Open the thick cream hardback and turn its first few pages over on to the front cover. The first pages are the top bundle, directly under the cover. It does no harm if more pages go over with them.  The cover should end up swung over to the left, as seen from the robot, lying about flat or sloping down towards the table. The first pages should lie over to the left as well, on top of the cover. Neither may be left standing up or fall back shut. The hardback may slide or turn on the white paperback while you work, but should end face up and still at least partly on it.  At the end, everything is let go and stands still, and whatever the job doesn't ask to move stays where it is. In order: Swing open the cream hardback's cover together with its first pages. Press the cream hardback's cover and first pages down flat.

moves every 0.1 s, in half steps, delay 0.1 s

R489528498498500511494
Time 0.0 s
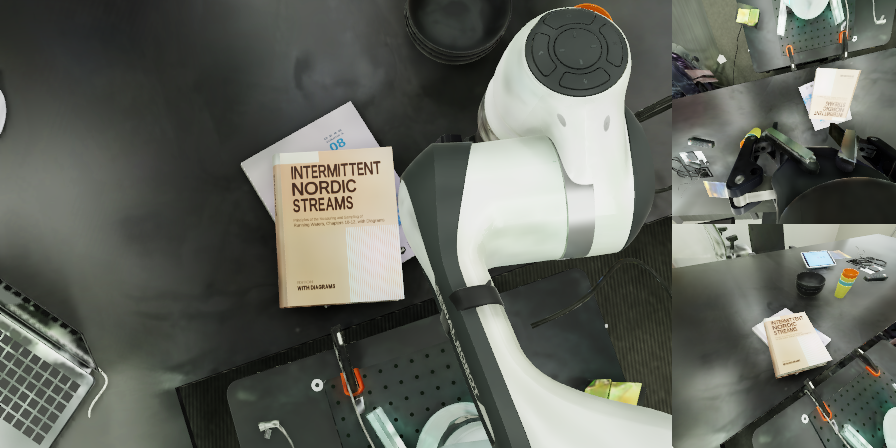C580 R549707305505600505401506488090e557623183

R479554498496500521494
R469580496494500532489
R463592498494500538493
R465582497495500536495
R465582499496500538493
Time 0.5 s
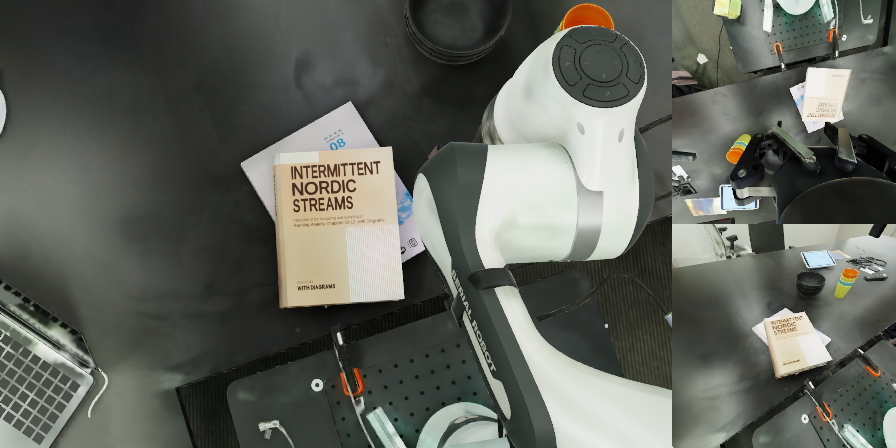C580 R546718304492600503401492490077e559622186

R461582500496498538493
R463574500497498535495
R463578500497498535492
R463582500497500535492
R467576501497500533494
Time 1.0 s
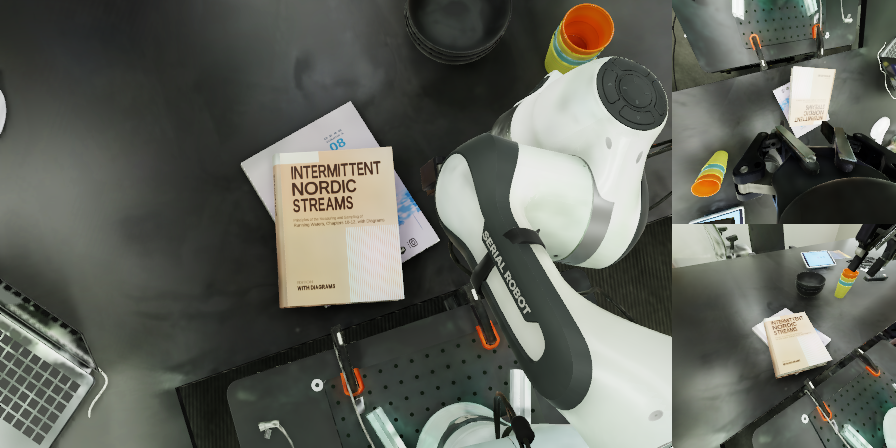C580 R540733303470595500405470491065e563620195

R468580503497500533493
R468584503495500536493
R470578504496500531495
R475584505496498531500
R475588507496498531500
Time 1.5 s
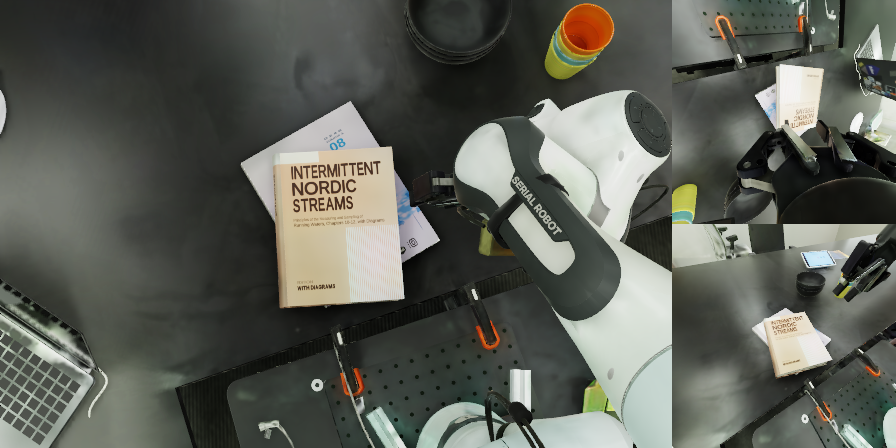C580 R534747302449586498414449493054e565618210

R480582510498500529500
R484580513497500525500
R485572515497498523500
R485564517497496523500
R490556519496496521500
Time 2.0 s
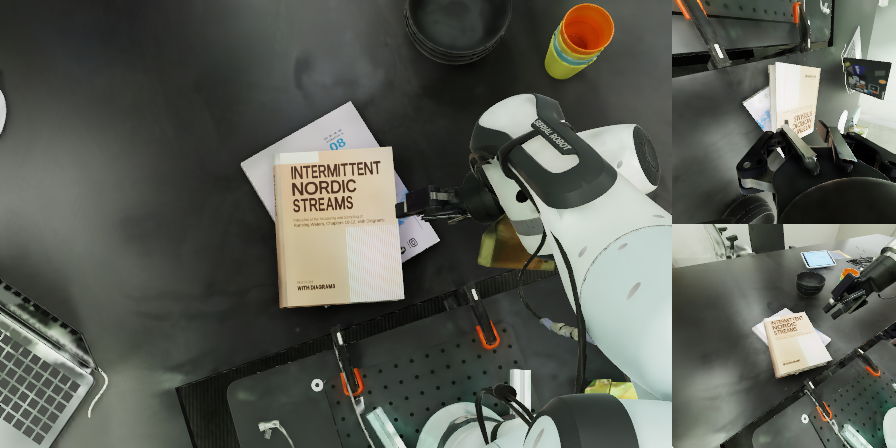C580 R530761300434575497425434495055e559618230

R494544518497498517500
R495538517499498513500
R495528515501498512500
R495522515501500512500
R495518513501500512500
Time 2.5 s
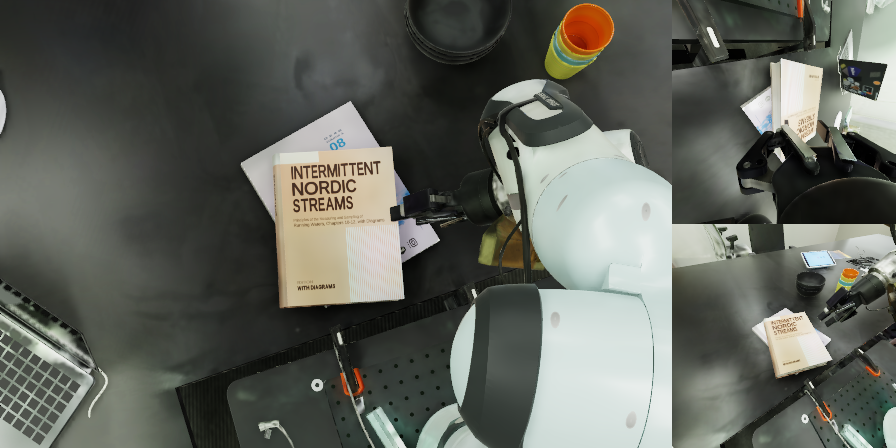C580 R528769301429570495430429496055e551622246

R497516513501502512500
R495516513501502512500
R495514513502502510500
R495510513502500508500
R495504513501500506500
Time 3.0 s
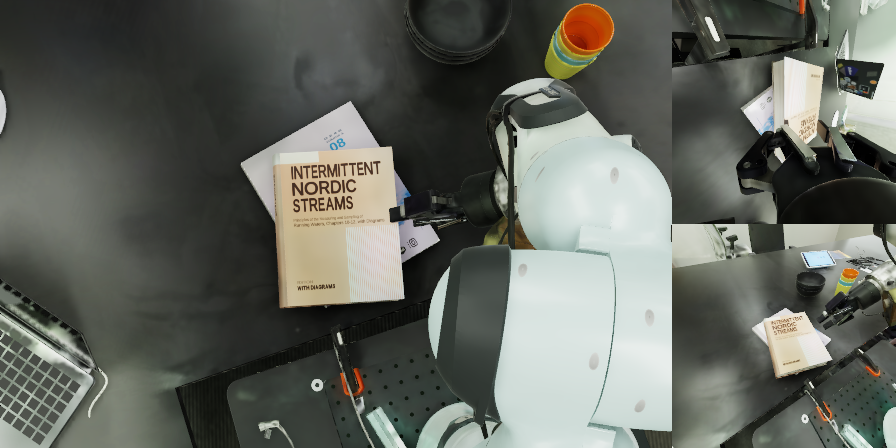C580 R528773301425566494434425497055e547625253

R495500513503500505500
R495496513503502505500
R494496511503502505500
R496496509
R497498507
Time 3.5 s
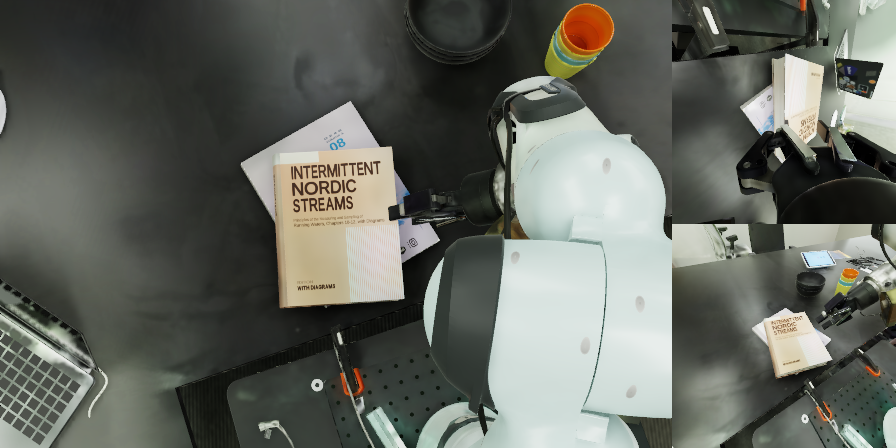C580 R527773302424565495435424496055e547626255

hold
hold
hold
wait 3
R494522499
R487546499
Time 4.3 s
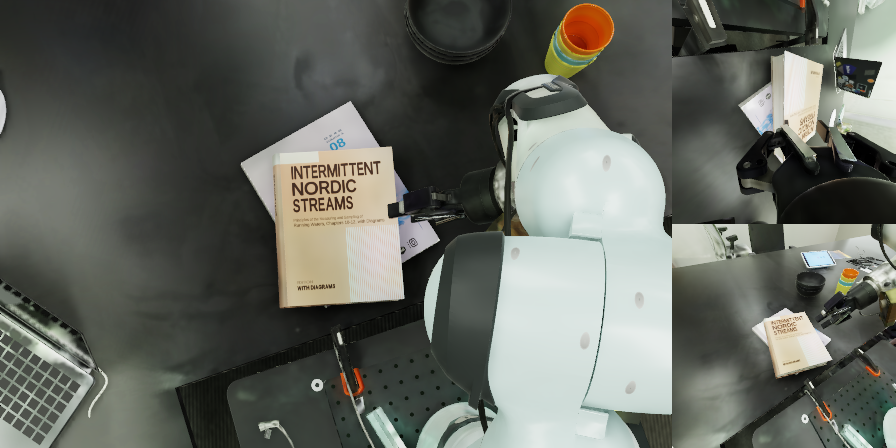C580 R527773303423564495436423496055e546627256

R483562495
R482574494
R476562495
R471546498
R469524500
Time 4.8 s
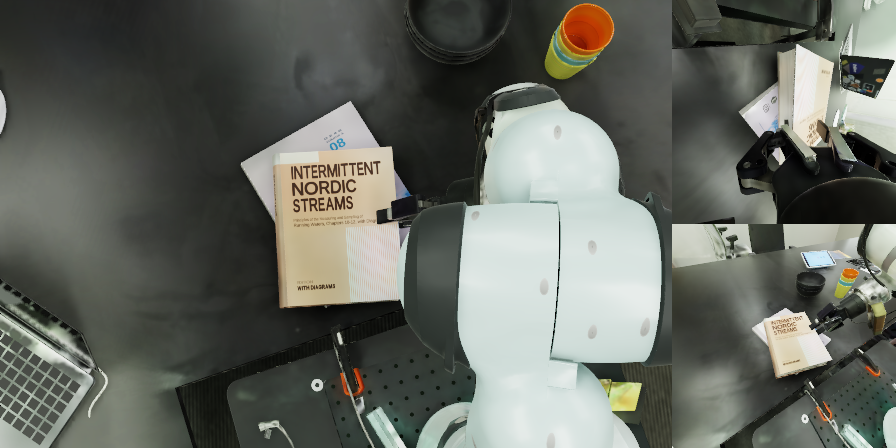C580 R523781302423564496436423496055e543632263

R470506502
R480486502
R486472501
R484450501
R482430500
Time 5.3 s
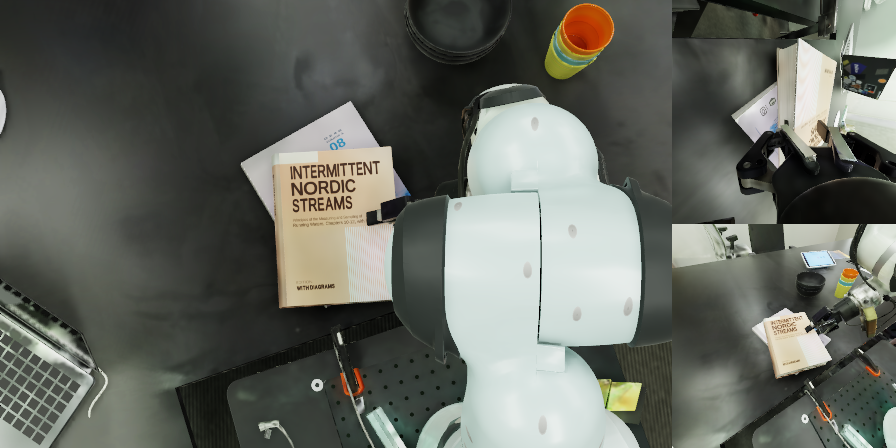C580 R519784302423563495437423496055e541633264

R476406495499500494494
R475390487498500492494
R460376484498500492489
R444370479499500494493
R452398477499500496495
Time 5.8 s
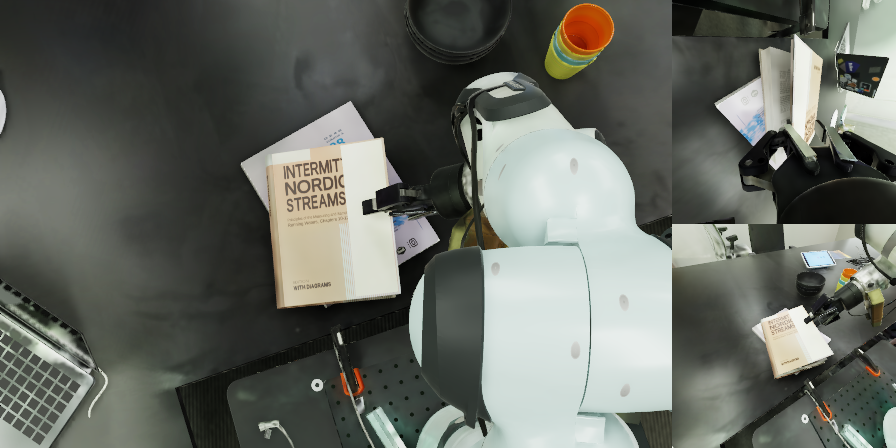C580 R517772305425566495434425495045e545626253

R464430475
R482462473
R492484473
R499494476495498495500
R498496482
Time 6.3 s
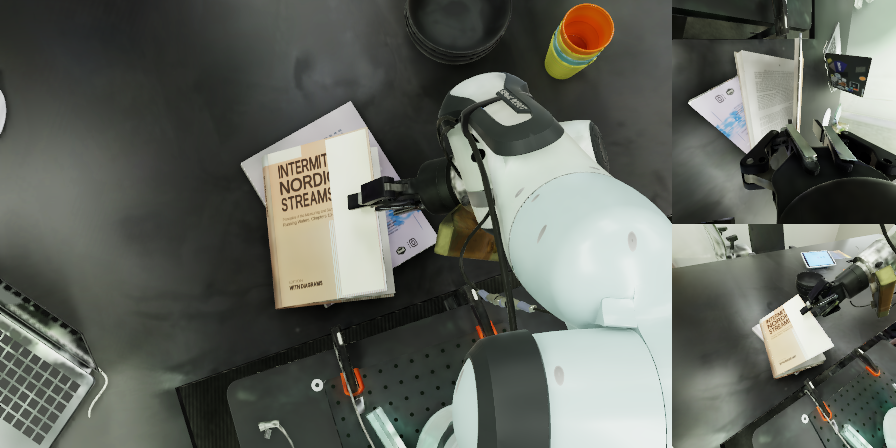C580 R512762303425566496434425495042e551620240

R500494490
R499494496
R502496500
hold
hold
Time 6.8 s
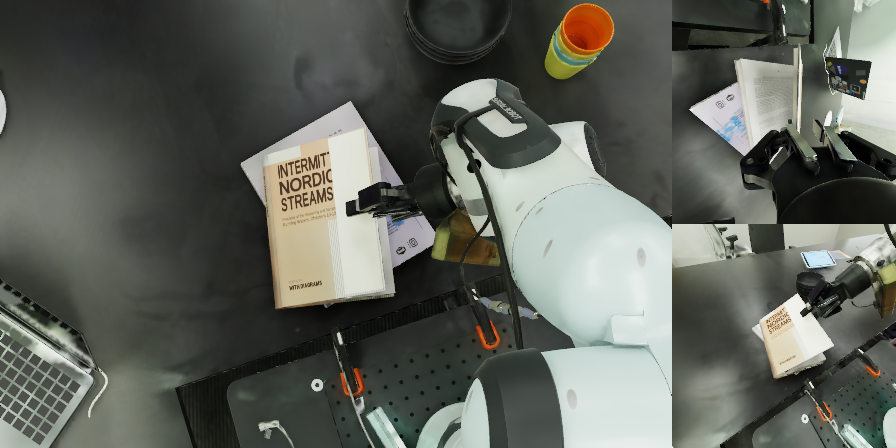C580 R511761301426567495433426496042e552619237

hold
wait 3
R465474497501494487500
R429446491501486473500
R397426487502488459500
R374410486504490452500
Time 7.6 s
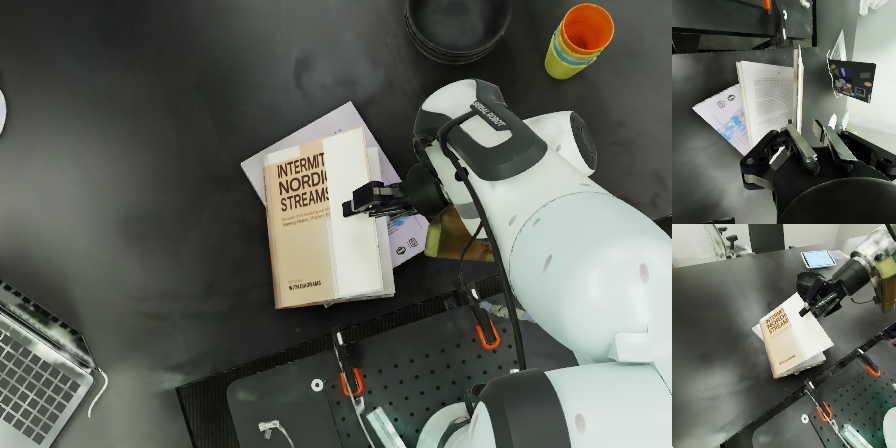C580 R508759301432573491427432494042e553618234

R377420481507496456495
R392438480506500460495
R414462481505502464500
R421484484502502463500
R418496489500500463500
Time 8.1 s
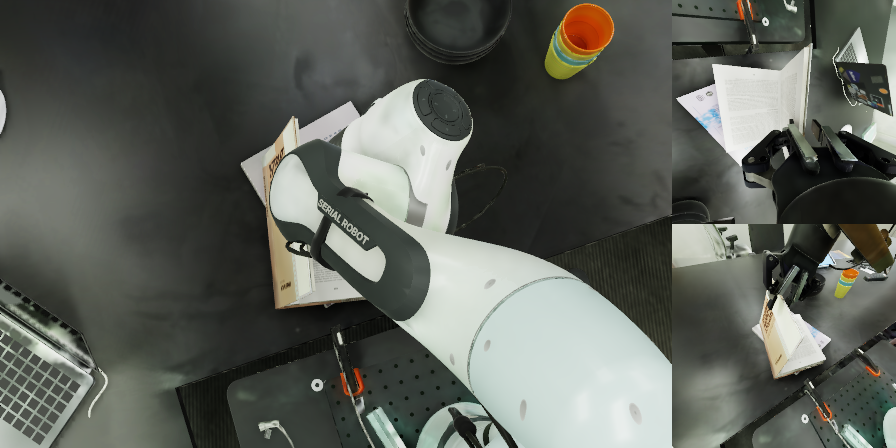C580 R487746298456589491411455489037e555617220

R417502493499500465500
R409516495498500464500
R405532495496500460500
R414538498494500462500
R413552496492500463500
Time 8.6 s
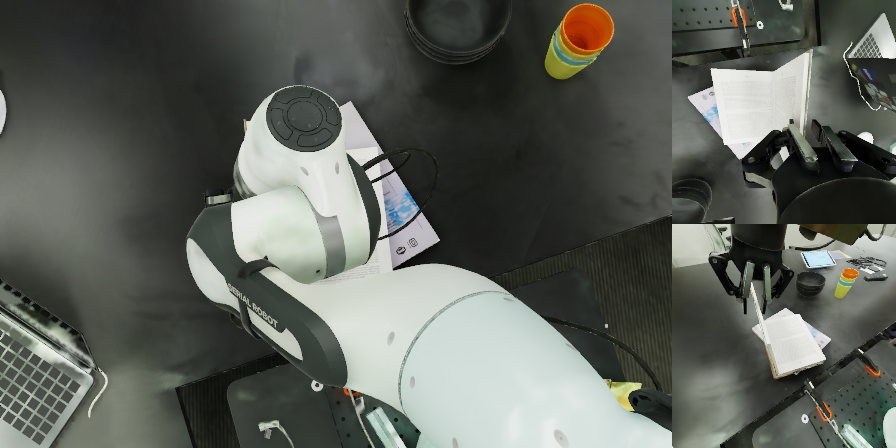C580 R473744295477597494403477488037e548617221

R413562496492500461500
R421562494490500463500
R421572492490500461509
R425582491489500459509
R433580494490500461506
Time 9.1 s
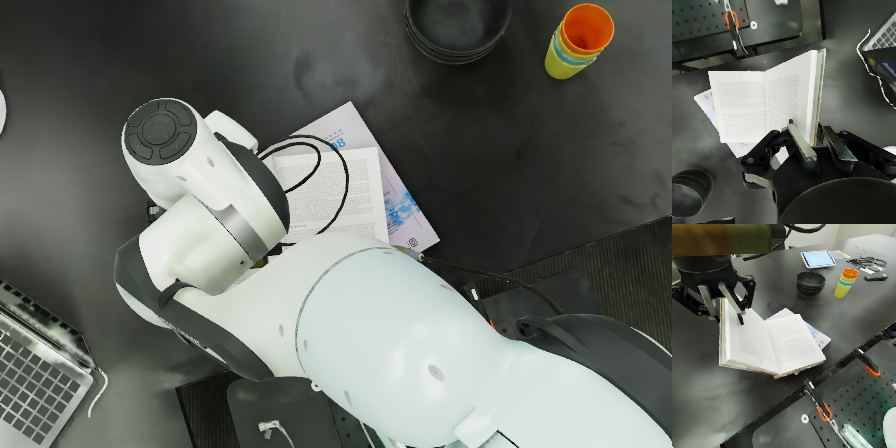C580 R460751294499600494401499489043e534620232

R438590495490502461512
R443598493492502461512
R452592496493502465509
R458600495491500469512
R466606495491500469512
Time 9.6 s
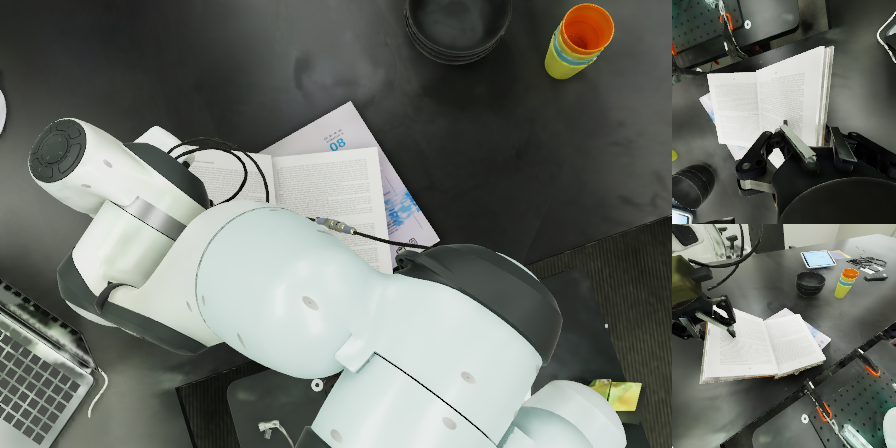C580 R450764293520598494402519490059e518629244

R479590496491500475509
R485592497493500475511
R495594497492502473511
R500596498493502475519
R498600498494500481512
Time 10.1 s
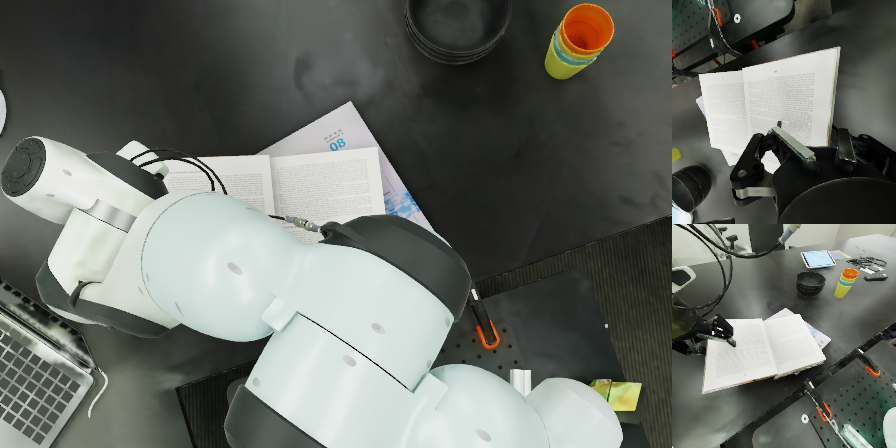C580 R446778293531595493405531490079e506639250

R491580498493500485509
R483558495494500489500
R482514494494500491500
R484480493494500493500
R494440491494498493500
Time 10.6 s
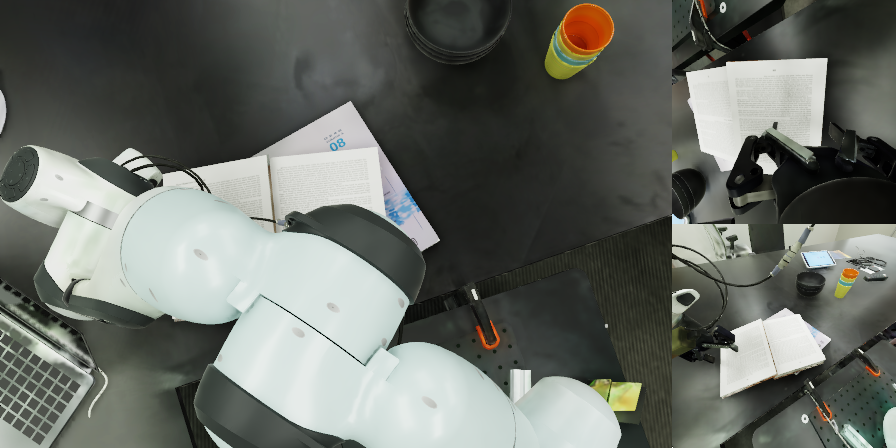C580 R444788293536593493407535491090e500647254

R504412489493498495500
R521388485493498495500
R537374484491498496500
R553384479491498496500
R565400478489498496500
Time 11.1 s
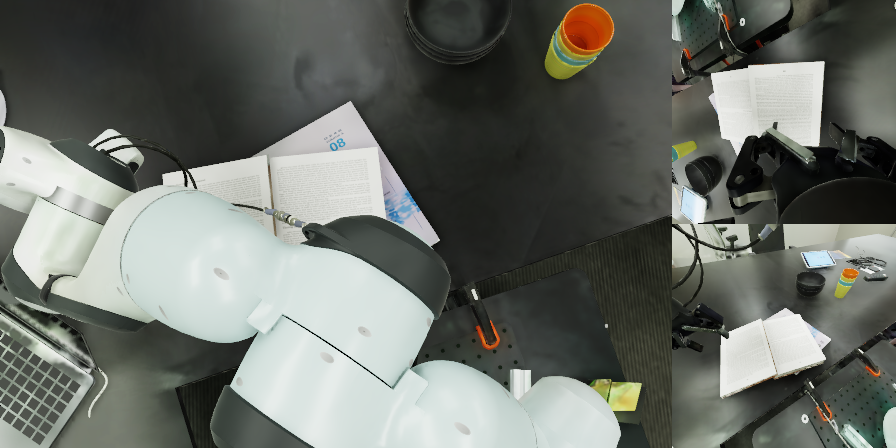C580 R443769296537593495407537493090e505640250

R556440474487496499500
R541476473485496499500
R527502472485496497500
R518514470485496497500
R513516473485496497500
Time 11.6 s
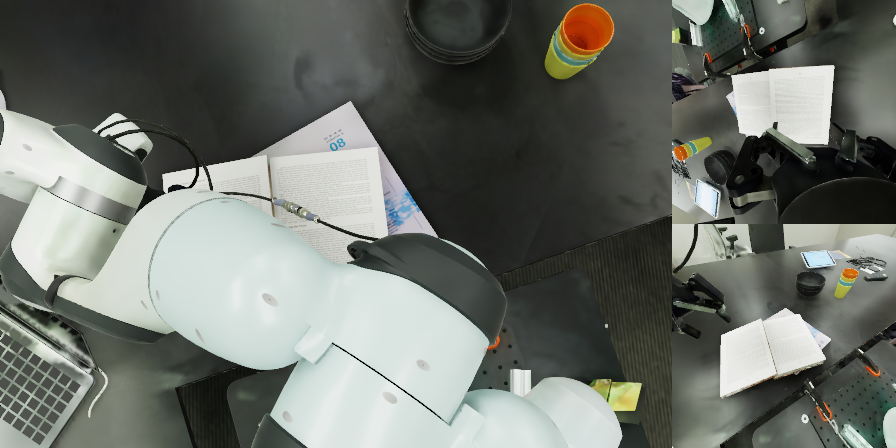C580 R449757297537593496407537493090e512633245

R509514474485496499500
R505512476487498499500
R501508484490500500500
R496506493
R495504497
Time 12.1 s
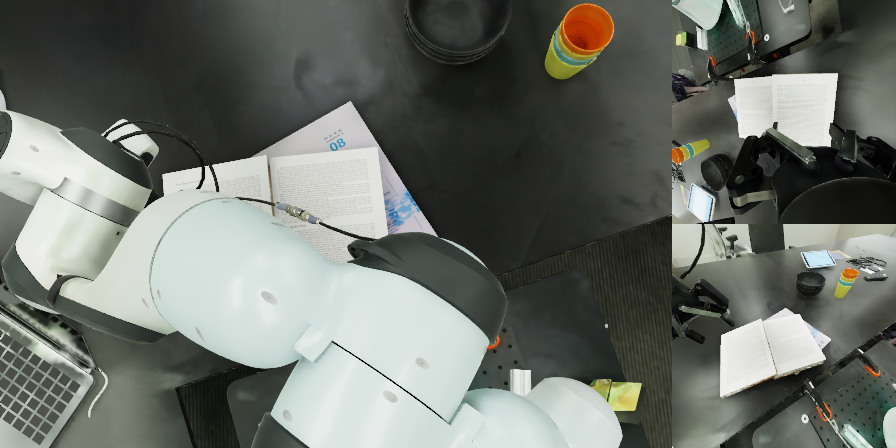C580 R451759293539592491408538490090e512633246

R494502501
R494500501
R495500503
R495498503
R496500503
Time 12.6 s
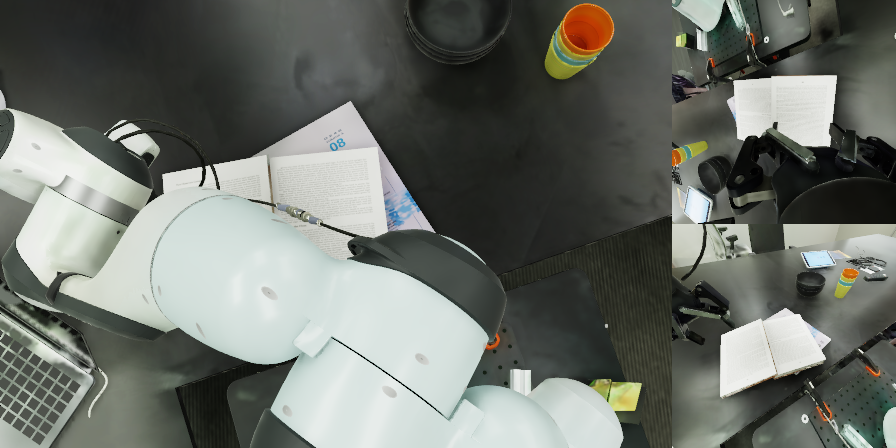C580 R451759293538592490408537489090e512633246

hold
hold
hold
hold
hold
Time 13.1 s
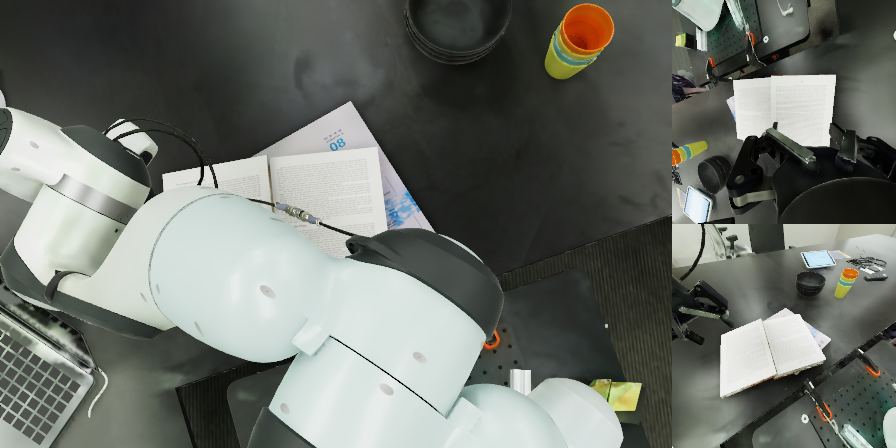C580 R451759293538592490408537489090e512634247

hold
hold
hold
hold
hold
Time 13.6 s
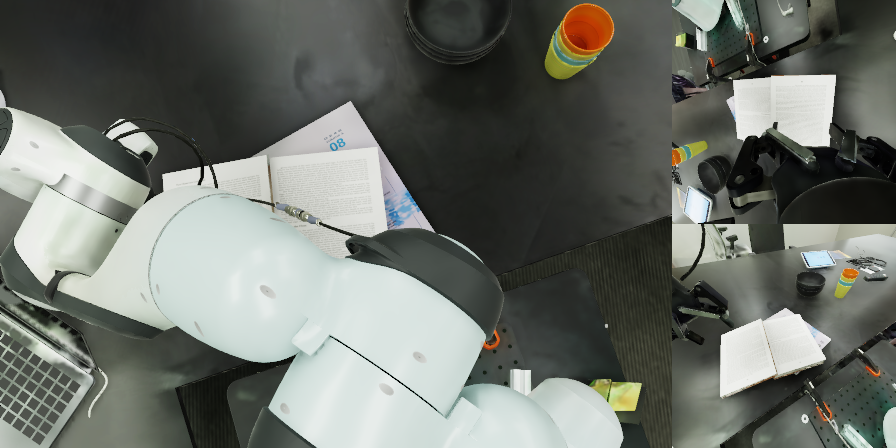C580 R451759293538592490408537489090e512634247

hold
hold
hold
hold
hold
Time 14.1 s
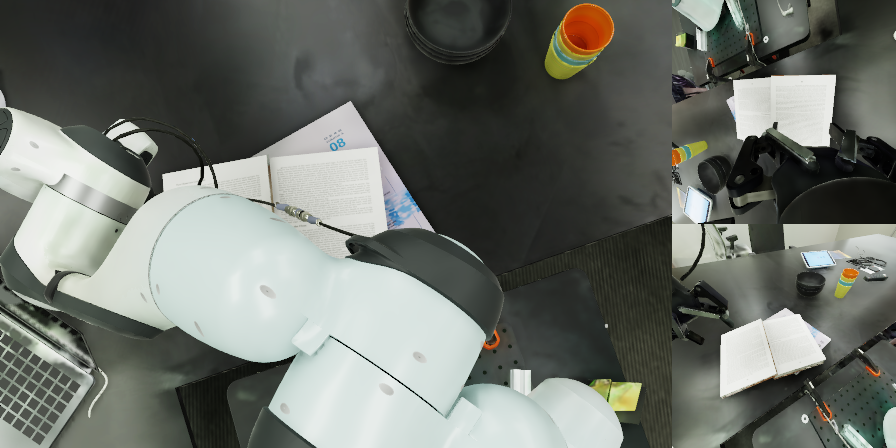C580 R451759293538592490408537489090e512634247

done
